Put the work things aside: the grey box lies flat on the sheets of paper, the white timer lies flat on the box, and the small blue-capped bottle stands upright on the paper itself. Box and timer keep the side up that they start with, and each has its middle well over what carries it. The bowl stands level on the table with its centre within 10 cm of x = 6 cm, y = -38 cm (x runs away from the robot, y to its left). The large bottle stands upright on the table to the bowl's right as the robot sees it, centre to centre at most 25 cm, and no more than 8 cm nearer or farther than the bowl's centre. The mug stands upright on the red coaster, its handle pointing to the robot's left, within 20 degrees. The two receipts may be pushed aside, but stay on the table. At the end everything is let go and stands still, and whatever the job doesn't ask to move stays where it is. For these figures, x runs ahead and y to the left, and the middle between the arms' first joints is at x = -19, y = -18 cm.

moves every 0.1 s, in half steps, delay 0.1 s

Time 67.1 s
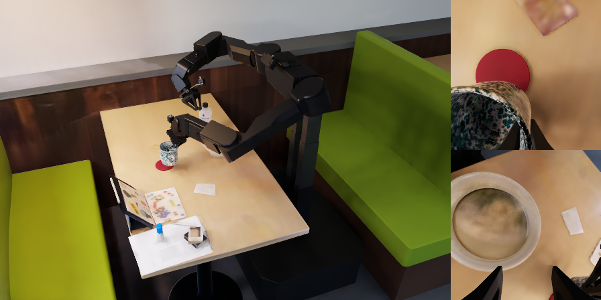C534 R467745701552564444462459417039e485684781 L437774669474592528586509550008e500716595

L466556522494502498492e485508569
L486560497494498498492e499520538
L496556488496494494492
L504536495
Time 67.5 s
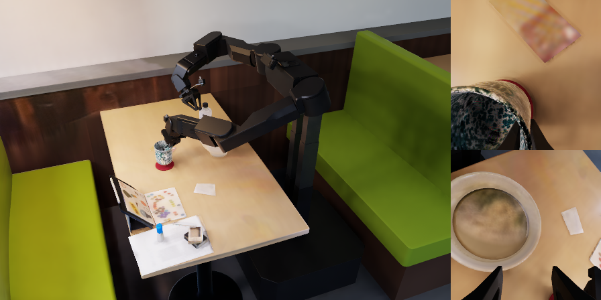C534 R467745701552564444462459417039e485684781 L432780672474593527587510549008e497715605

L502520501
L502512507
L504510508
L502510505
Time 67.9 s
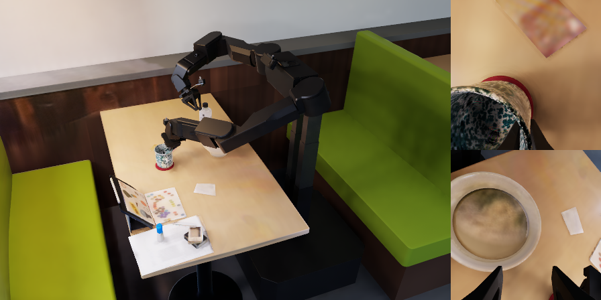C534 R467745701552564444462459417039e485684781 L432783671475593527587509549008e497716606

L502512505
L502510505
L504508501
L502506501
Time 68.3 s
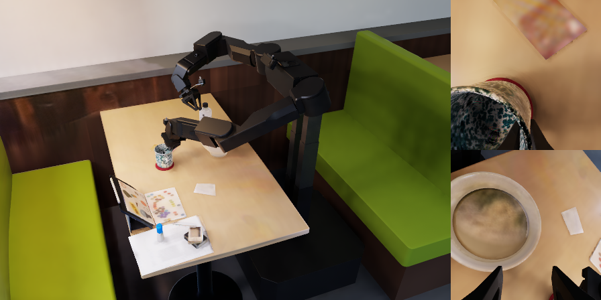C534 R467745701552564444462459417039e485684781 L432783672475593526587510549008e497716607

L503504499
L501504498
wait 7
L500496500500494500492
L497490501500490500492
L497490508502480501492
L495492509502472501492
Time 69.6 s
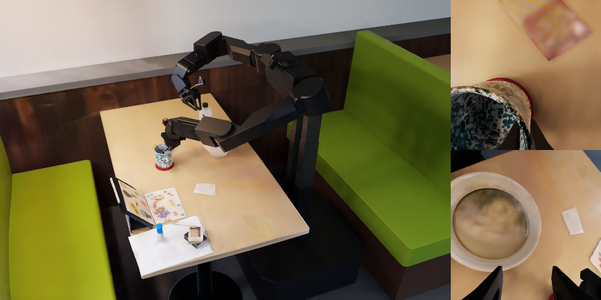C534 R467745701552564444462459417039e485684781 L431784671472594522581511557008e497717608

L501498515504480499492
L503504514503488499492
L508504514
L510504512
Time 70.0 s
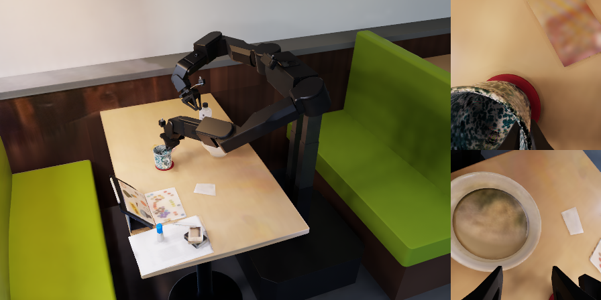C534 R467745701552564444462459417039e485684781 L429784671470594518574511566008e498719609

L510504512
L510504512
L510504512
L509504512
L509504512
L509504512
L510504512504502499530
L510504512504502499530
L509502510503502499524
